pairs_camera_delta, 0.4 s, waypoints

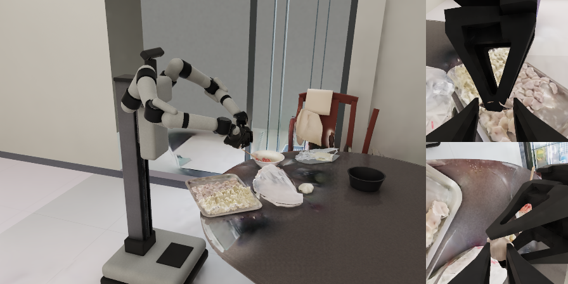R 116 17 1787, 20 51 84, 50 -78 36, 15. L 121 19 1801, -30 57 -76, -95 -11 30, 34. Camera 820, 0 -94 -34

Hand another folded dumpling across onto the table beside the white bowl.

R: position x=+0 y=+0 z=-1 rotation rx=+0.0 ry=+0.0 rz=-0.1 grip=-2 | L: position x=+1 y=+3 z=+1 rotation rx=+1.8 ry=+0.4 rz=-0.3 grip=+1
